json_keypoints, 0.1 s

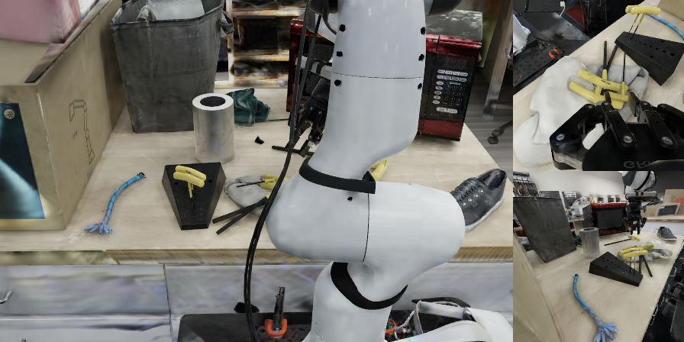R 459 35 117, -43 55 -72, 75 66 6, 33. Camera -546 159 687, 85 -3 -53, -3 -100 0
{"arm": {"points": [510.4, -30.7, 202.6, 439.1, 17.8, 115.0, 478.7, 52.7, 118.1]}}

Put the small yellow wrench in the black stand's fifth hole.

{"arm": {"points": [526.0, -23.5, 191.0, 450.2, 32.6, 112.2, 491.7, 65.3, 113.4]}}
